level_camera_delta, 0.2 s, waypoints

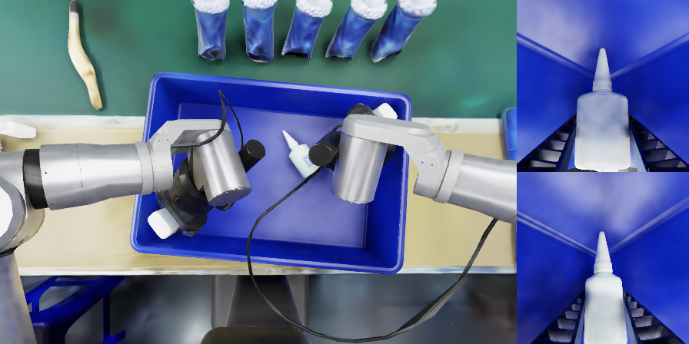R 282 603 159, 42 84 35, -63 -1 77, 45. L -197 602 -72, -47 79 -39, 63 0 -77, 60. Camera 700, 1 100 7, 100 -1 0

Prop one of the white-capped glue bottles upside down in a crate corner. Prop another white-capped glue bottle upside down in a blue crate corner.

R500500500500500500513 L500500500500500500513
